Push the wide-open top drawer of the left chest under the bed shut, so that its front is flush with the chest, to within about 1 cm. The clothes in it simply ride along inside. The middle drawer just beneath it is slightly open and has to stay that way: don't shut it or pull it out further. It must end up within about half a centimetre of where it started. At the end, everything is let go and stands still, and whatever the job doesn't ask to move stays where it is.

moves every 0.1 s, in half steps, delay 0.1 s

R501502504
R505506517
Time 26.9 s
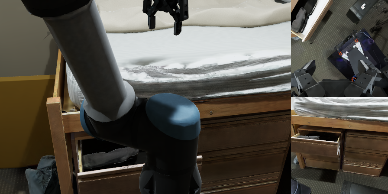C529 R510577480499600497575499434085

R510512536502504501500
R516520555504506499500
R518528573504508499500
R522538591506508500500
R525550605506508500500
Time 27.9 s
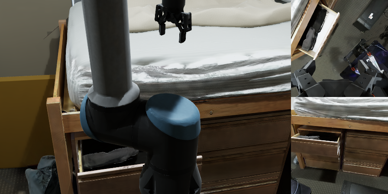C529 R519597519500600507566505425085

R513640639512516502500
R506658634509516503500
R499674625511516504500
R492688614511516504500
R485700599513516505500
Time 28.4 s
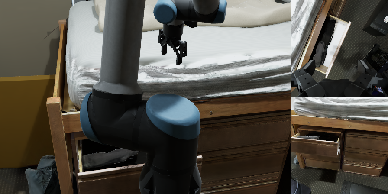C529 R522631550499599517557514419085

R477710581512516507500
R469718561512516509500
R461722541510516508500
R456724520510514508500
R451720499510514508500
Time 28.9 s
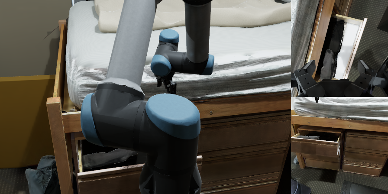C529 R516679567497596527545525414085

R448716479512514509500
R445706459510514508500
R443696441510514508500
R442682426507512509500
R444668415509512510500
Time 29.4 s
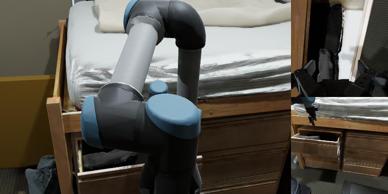C529 R505726560495593536533536413085

R444652407507510509500
R448634402507510509500
R451618401505508508500
R457600403505508508500
R463584410504506506500
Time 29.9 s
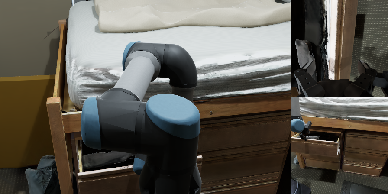C529 R493757540492590543524544413085

R468568420502506505500
R473554433502504505500
R481538448
R487522465
R494510481
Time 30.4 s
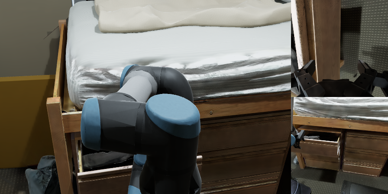C529 R488769526490588546519547414085

R497506490
R498504493
R498504493
R498502493
R498502493
R499502496
R499502497
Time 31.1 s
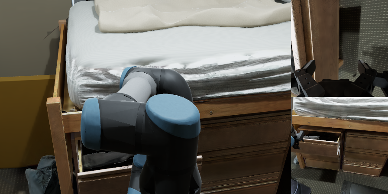C529 R487770524490588546519547414085

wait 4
R498504510
R497508520
R493512530
R493510531
R492510533
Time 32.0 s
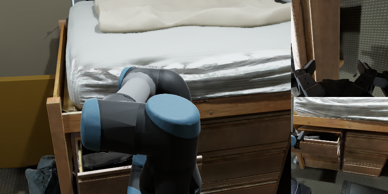C529 R486772528490588545519547414085

R496508528
R495504530502502501500
R495502532
R491500535504500501500
R493500536504500499500
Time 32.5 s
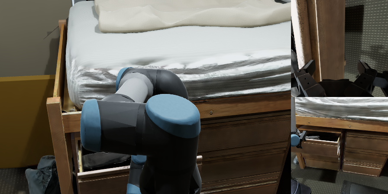C529 R485773533490588546518547414085

R493498538506500500500
R492498540
R493498536
R494498534504500501500
R495496537
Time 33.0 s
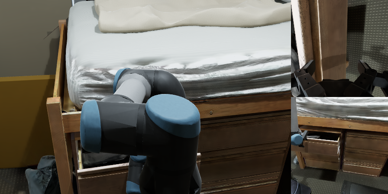C529 R483774541490587548518549415085

R492498540506500502500
R492498540
R492496540506500500500
R493496538
R493496536
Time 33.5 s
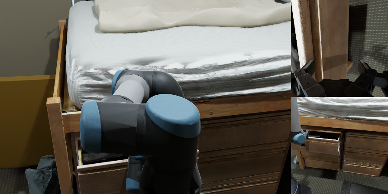C529 R482774548489586550518552416085

R493498536504500501500
R493498536
R494498538506500500500
R493496538
R493498538506500500500
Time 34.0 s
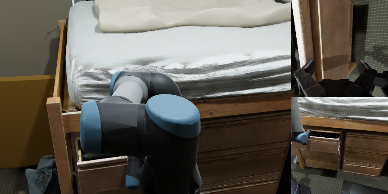C529 R480774555489584552517554417085

R491498537
R494498534
R494498534504500501500
R494498534
R491498537
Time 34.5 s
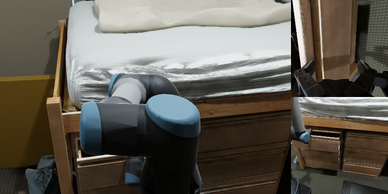C529 R479774562489583555517556419085

R491498535504500501500
R491500537
R491500535506500502500
R493500531
R493498531
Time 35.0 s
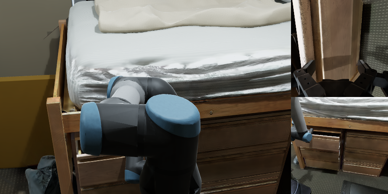C529 R477775570488581557516558420085

R493500531504498499500
R491500535
R491500535
R491498535504500501500
R491498535
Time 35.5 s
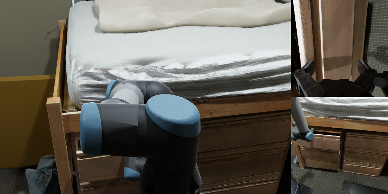C529 R476775577488580558517560422085

R493500531
R493500531504500501500
R493500531
R492500533
R491500535504500501500
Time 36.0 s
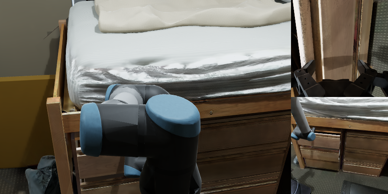C529 R475775584487579561516562423085

R492500533
R492500533
R492500529503500499500
R494498521
R496498518
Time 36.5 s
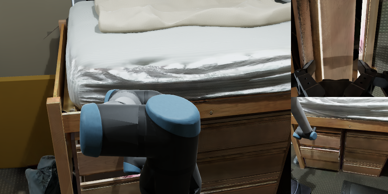C529 R473775590487577562516564424085

R496498518504500501500
R494498521
R495500519
R496498518
R496498518
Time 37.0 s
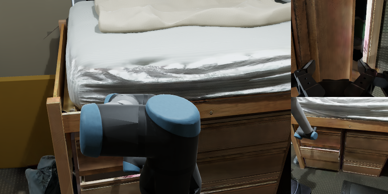C529 R472775594487576563516565426085

R495498515
R495500513502500501500
R496500511
R498498512
R498498512
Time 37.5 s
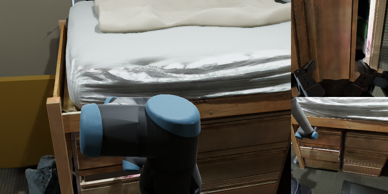C529 R472776597486576564516565426085

R498498510
R497500508502500501500
R497498508
R497498508
R497498508
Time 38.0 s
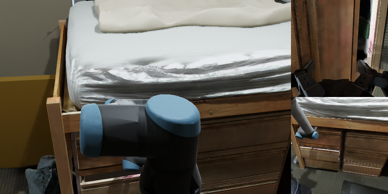C529 R471776598486575564515566426085

R497498508
R497498508
R497498508502500501500
R497498508
R497498508
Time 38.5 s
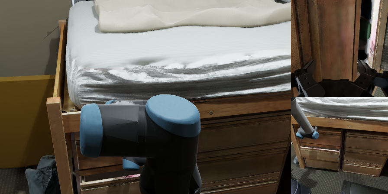C529 R471776600486575565515566426085

R497498508
R497498508
R498498506
R499498504
hold
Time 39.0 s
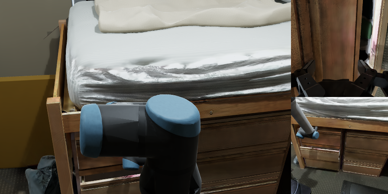C529 R471776601486575565515566427085

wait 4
R502502494
R506504477
R515506452
R523500432
R526494416
R528482406
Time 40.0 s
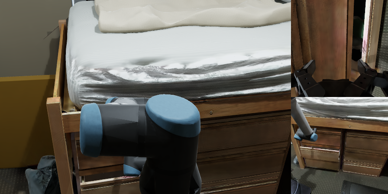C529 R473778590486575564515566426085

R527472403
R522464410
R516464427
R512472455
R507482486
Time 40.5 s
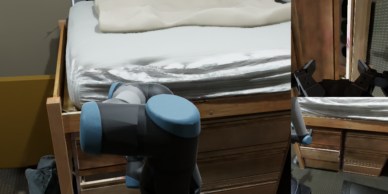C529 R477774570486575564515566426085

R505488504
R504490508
R504490508
R504490508
R504490508
R502494505
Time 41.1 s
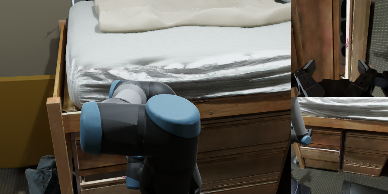C529 R478772568486575565515566427085

R501496503
hold
hold
hold
hold
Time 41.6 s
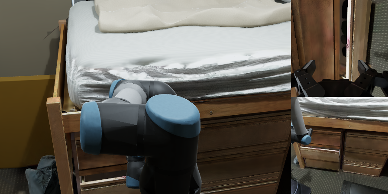C529 R478771568486575565515566427085

hold
hold
hold
hold
hold
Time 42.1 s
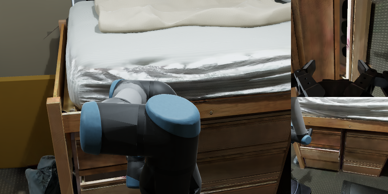C529 R478771568486575565515566427085

hold
hold
hold
hold
hold
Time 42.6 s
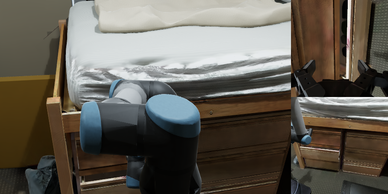C529 R478771568486575565515566427085

done
